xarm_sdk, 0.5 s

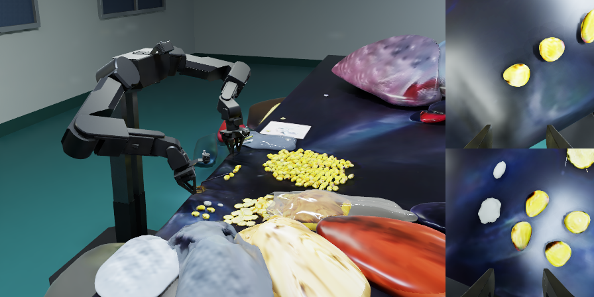R 329 -277 84, 36 18 -92, 43 -90 0, 33. L 337 153 83, 11 -6 -99, -57 -82 -1, 37. Camera 951 -1663 790, -32 88 -34, 94 35 0
right.set_servo_cartesian([329.1, -276.9, 83.5, -179.9, -23.7, 25.6])
right.set_gripper_position(283)
left.set_servo_cartesian([336.7, 152.7, 83.4, -179.1, -7.1, -35.0])
left.set_gripper_position(315)

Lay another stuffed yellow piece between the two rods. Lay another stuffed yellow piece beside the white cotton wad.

right.set_servo_cartesian([327.8, -278.7, 95.6, -180.1, -24.4, 25.3])
right.set_gripper_position(291)
left.set_servo_cartesian([335.2, 155.2, 91.5, -179.5, -7.3, -34.4])
left.set_gripper_position(327)
